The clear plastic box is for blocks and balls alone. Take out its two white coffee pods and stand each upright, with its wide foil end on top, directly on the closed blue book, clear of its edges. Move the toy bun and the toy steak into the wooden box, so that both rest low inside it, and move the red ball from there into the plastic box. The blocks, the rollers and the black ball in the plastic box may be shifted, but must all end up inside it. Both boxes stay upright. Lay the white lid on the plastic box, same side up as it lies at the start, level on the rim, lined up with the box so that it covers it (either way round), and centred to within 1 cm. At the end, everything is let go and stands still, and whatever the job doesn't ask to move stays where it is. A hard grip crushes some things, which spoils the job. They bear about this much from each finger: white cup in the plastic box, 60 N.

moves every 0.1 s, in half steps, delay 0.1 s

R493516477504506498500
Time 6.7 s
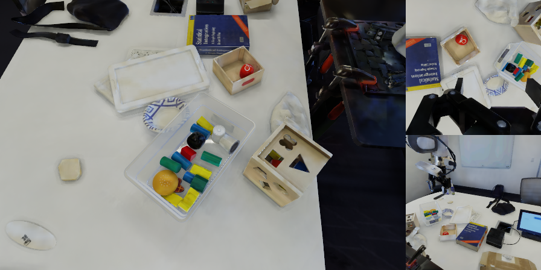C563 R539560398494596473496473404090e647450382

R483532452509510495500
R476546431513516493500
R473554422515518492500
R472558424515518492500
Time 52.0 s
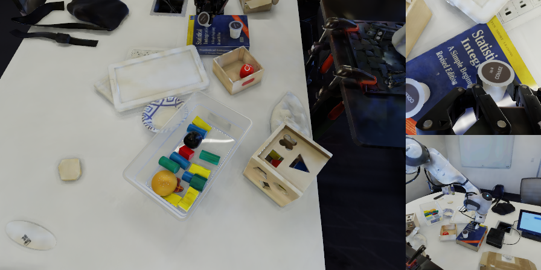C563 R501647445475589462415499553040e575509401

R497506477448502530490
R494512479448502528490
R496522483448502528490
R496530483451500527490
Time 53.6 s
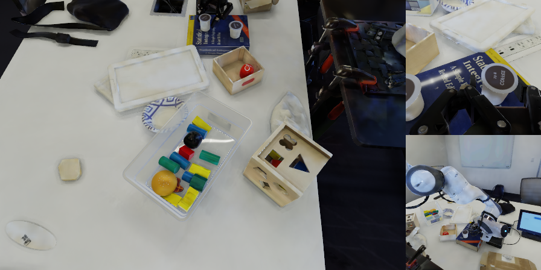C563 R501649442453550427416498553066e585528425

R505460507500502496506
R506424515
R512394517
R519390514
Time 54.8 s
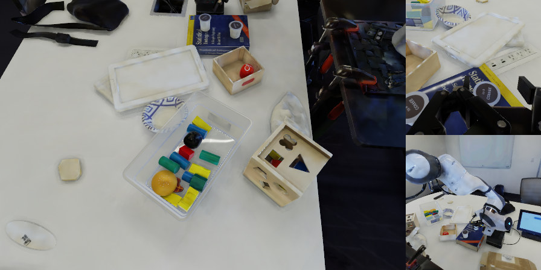C563 R500633446453550427416498554072e585517424

R517490494
R509496495
R504502496
R500506498
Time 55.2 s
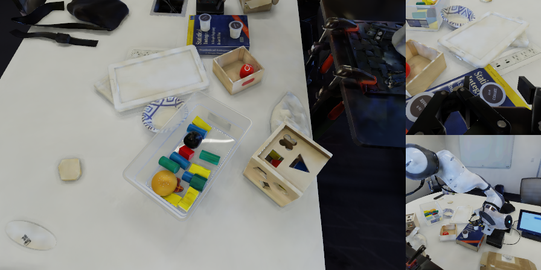C563 R503631445454551427415500553072e586514424

R498506502
R498504504
R497502506
R498502504
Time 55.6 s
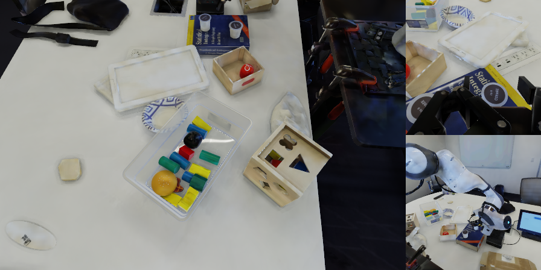C563 R503631445454551427416501554072e586513424

R496502504
R496502502
R496502502
R496502502
R503502490507494493500
R509502477510490485500
R517498458517486474500
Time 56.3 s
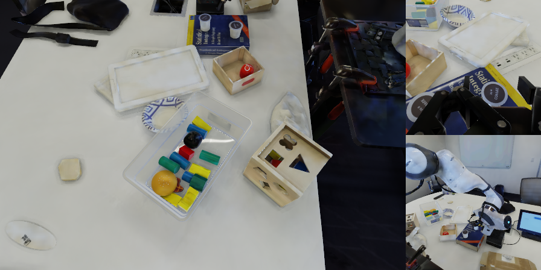C563 R503632444456553427415501552072e586512423

R523494440520482462500
R534490429525480457490
R541488426527480453490
R545486427527482453491
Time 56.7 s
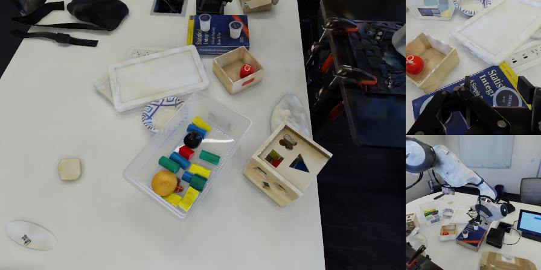C563 R505632435475567430410512543061e582508415

R550486429527482453500
R554488430527482457500
R556490432529482457500
R556490430533482461500
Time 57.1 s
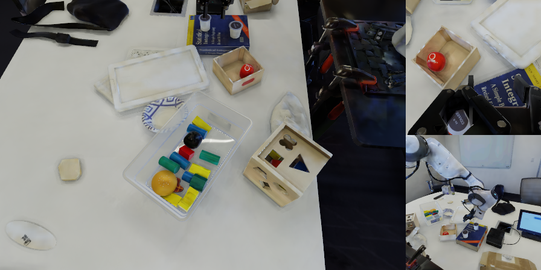C563 R510632424499579439410526535062e578501401

R556490428536482464500
R555490422538480468500
R557488420540478470500
R559490420541478474500
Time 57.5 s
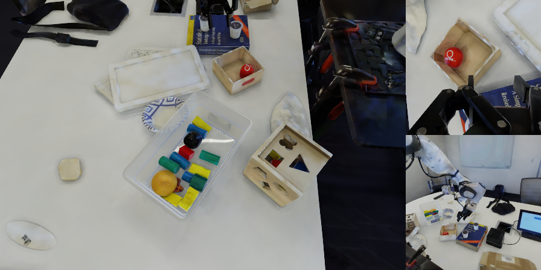C563 R515632412521588456411535529062e576496386

R561490422543478477500
R563494423542478481500
R565498423542478481500
R554496450530486487500
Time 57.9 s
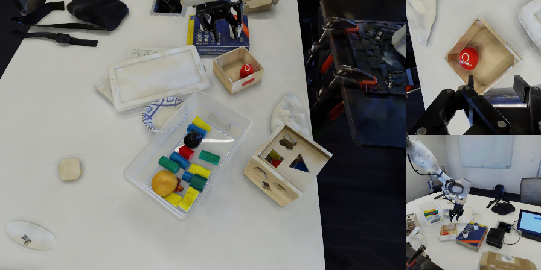C563 R521633399535592480411539525062e577493370

R554516470521492490500
R551528490515496494500
R552536500511498495500
R546540501511500495500
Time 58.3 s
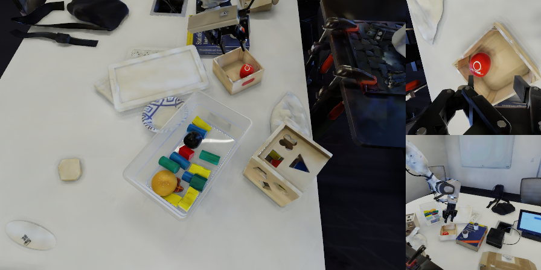C563 R526636393539592491411540523062e579492361

R538534500509500495500
R530532497506500497500
R524528499
R520524500
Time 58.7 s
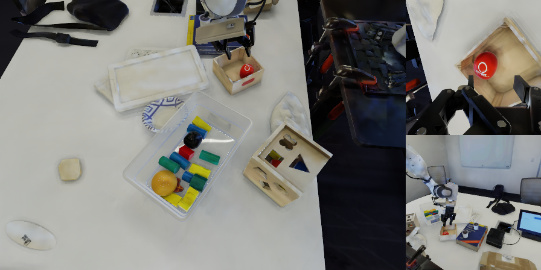C563 R531642392540592495411540523062e578494358

R518520502
R518520502
R516520500
R516520498
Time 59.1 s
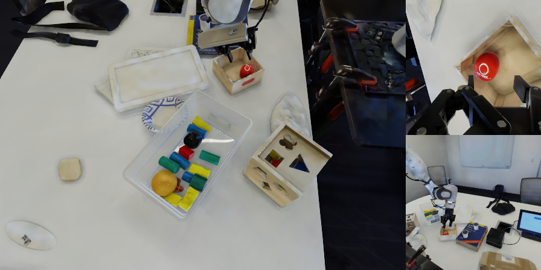C563 R532645393540591497411540523062e577496358

R514516498
R512512499498506500500
R510508499498506500500
R508504499496506500500
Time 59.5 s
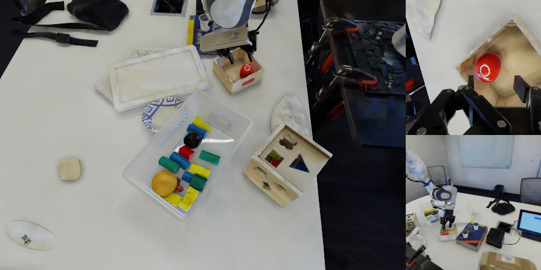C563 R533646392541591497411540522062e577497357

R508504499496506500500
R506504499496506500500
R506502499
R506502501
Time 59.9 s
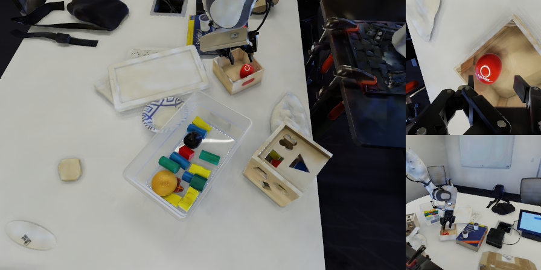C563 R533647392540591496412540524062e577497358

R504500500
hold
hold
hold
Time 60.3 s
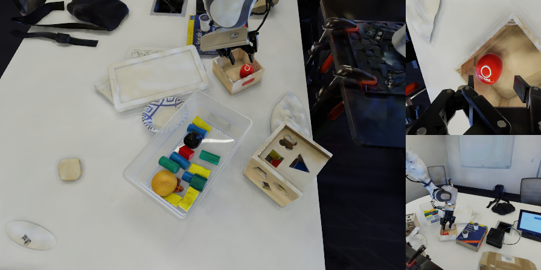C563 R534647392540591495412540525062e577497358

hold
hold
hold
hold
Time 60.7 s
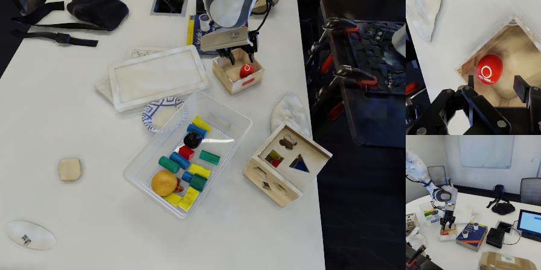C563 R534647392541591495412541524062e577497358

hold
hold
R504514500502508500500
R510530501502518500500
R518548502502518500500
